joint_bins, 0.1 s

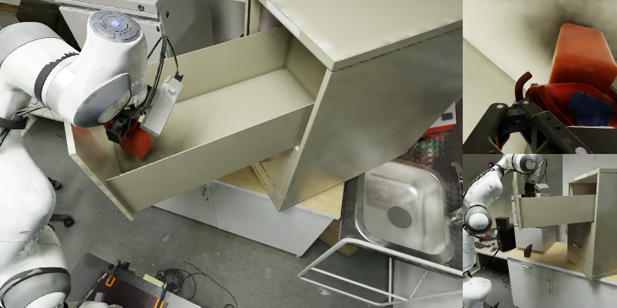R joints 26 9 -55 -48 36 54 -104, 473 -25 564, 9 36 -93, -99 -9 -13, 72. Camera 168 -448 1099, 51 22 -83, 39 -92 -1

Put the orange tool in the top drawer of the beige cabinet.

129 130 124 130 132 126 127 90
